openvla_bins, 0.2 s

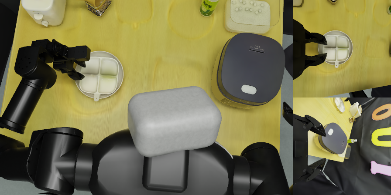R 502 -2 999, -24 -66 71, 95 -30 4, 92. L -260 -108 1213, 31 22 93, -6 98 -21, 37. Camera 1268, 0 -16 -99

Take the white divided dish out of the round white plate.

128 128 128 128 128 128 255 131 131 146 128 126 128 99
